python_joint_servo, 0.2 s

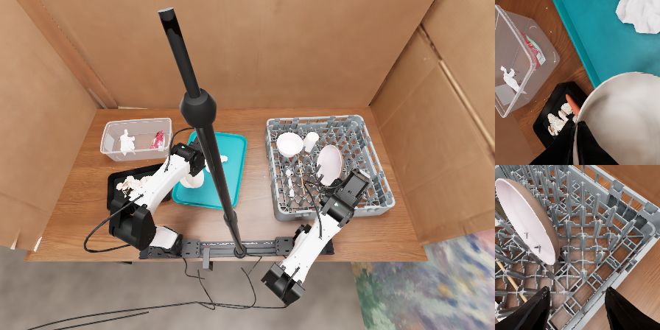R joints -42 37 47 -57 0 1, 159 -395 240, 52 -49 -70, -68 -73 0, 39. L joints -26 82 67 -58 -32 21, 307 196 201, 46 36 -81, -54 -61 -58, 5. Camera -158 -20 1018, 48 -3 -88, -3 -100 1
right.servo_j([-0.726, 0.646, 0.822, -0.993, -0.001, 0.014])
right.gripper.move(0.039)
left.servo_j([-0.446, 1.426, 1.168, -1.014, -0.561, 0.372])
left.gripper.move(0.005)

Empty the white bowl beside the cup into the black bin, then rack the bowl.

right.gripper.move(0.040)
left.servo_j([-0.585, 1.498, 1.313, -1.026, -0.351, 0.200])
left.gripper.move(0.000)
